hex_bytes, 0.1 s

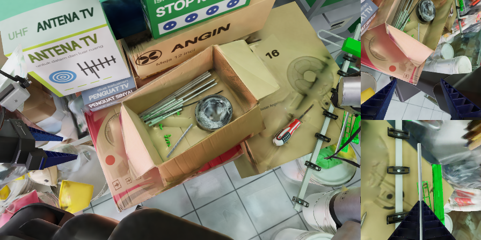R 553 711 249, 47 85 23, 84 -34 -43, 6. L -252 501 87, 63 77 9, 68 -49 -55, 84. Camera 764, 0 96 28, 100 0 0

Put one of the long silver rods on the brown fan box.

7E57DF86380180A7FEFFF8008008008008008002EB
